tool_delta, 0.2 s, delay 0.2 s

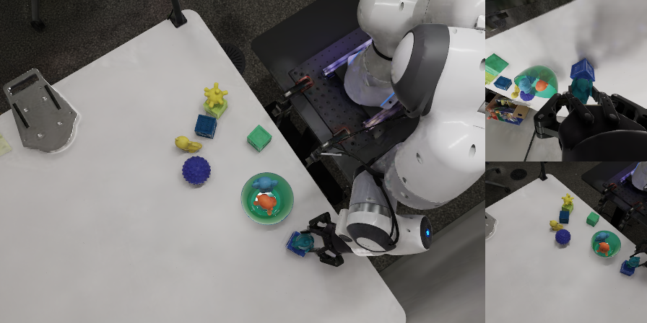R 179 1110 5, -59 81 -4, 28 15 -95, 50. Camera 1212, 0 98 20, 100 0 0

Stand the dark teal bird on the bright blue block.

R493503500500497502460
